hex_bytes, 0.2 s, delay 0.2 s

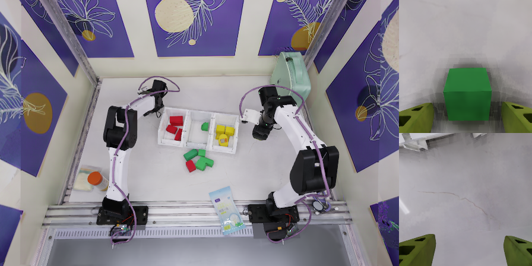R 255 809 490, 0 97 23, 37 -21 91, 56. L -272 929 699, -38 80 46, 79 3 61, 55. Camera 946, -1 86 50, 100 1 0

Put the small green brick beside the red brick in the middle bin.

A5872381889185B4616447E77F880E80D7F280967A
